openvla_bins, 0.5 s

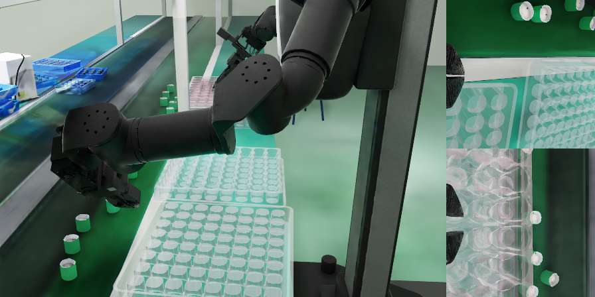R -35 -235 1841, -61 72 32, 4 -38 93, 16. L -194 121 1015, 28 45 85, 96 -19 -22, 0. Camera 582, 0 -93 -38

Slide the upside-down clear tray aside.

128 128 128 128 128 128 42 122 131 119 127 129 126 0
